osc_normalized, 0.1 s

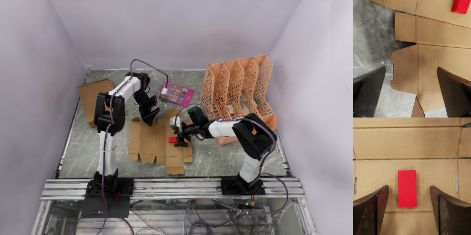R 247 8 21, -1 82 -57, 100 2 1, 70. L 344 145 60, -27 -46 -85, -90 -20 39, 88. Camera -186 43 943, 52 -4 -85, -1 -100 4

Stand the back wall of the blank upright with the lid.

[0.000, 0.000, 0.000, 0.000, 0.000, 0.000, -0.53, 0.000, 0.000, 0.000, 0.000, 0.000, 0.000, -0.93]
